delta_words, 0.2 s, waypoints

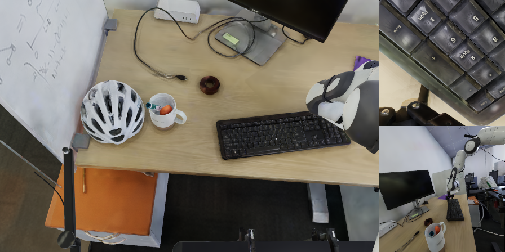R 526 960 537, 12 98 16, -77 -1 64, 88. Camera 965, 1 89 46, 100 -1 0

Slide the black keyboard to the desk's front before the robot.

R up 5 near 54 tipnear 3 cw 6 tipleft 2
